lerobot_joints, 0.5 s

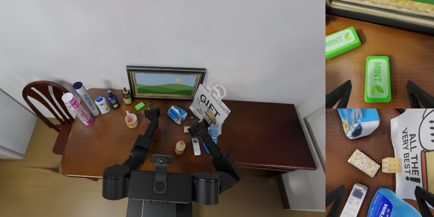R joints -22 36 27 -111 -24 3 81, 447 -238 199, 57 0 -82, 49 -80 34, 99. L joints 34 8 -14 52 4 32 -41, 622 116 68, 69 17 -70, 26 -97 1, 77. Camera -87 -4 1350, 50 2 -87, 6 -100 1
{"right_j1.pos": -22.3, "right_j2.pos": 36.1, "right_j3.pos": 27.3, "right_j4.pos": -110.7, "right_j5.pos": -23.9, "right_j6.pos": 2.6, "right_j7.pos": 81.2, "right_grip.pos": 99, "left_j1.pos": 34.0, "left_j2.pos": 8.2, "left_j3.pos": -14.4, "left_j4.pos": 52.3, "left_j5.pos": 4.0, "left_j6.pos": 31.6, "left_j7.pos": -40.6, "left_grip.pos": 77}

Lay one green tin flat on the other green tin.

{"right_j1.pos": -22.3, "right_j2.pos": 36.1, "right_j3.pos": 27.3, "right_j4.pos": -110.7, "right_j5.pos": -23.9, "right_j6.pos": 2.6, "right_j7.pos": 81.2, "right_grip.pos": 99, "left_j1.pos": 35.6, "left_j2.pos": 8.2, "left_j3.pos": -14.6, "left_j4.pos": 47.9, "left_j5.pos": 5.0, "left_j6.pos": 31.5, "left_j7.pos": -38.1, "left_grip.pos": 78}
